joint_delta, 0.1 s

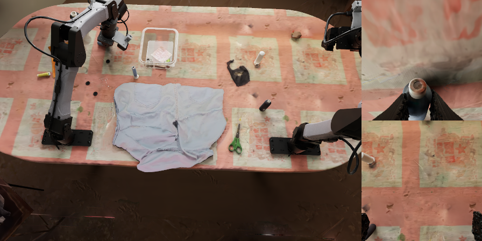R joints -14 77 99 -84 -6 -12, 275 -514 306, 47 -1 -88, -1 -100 1, 94. L joints -19 143 125 -75 -22 81, 464 371 21, 7 36 -93, -98 20 0, 21. Camera -266 -6 962, 35 1 -94, 4 -100 0

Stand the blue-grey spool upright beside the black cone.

L513492578415528494496
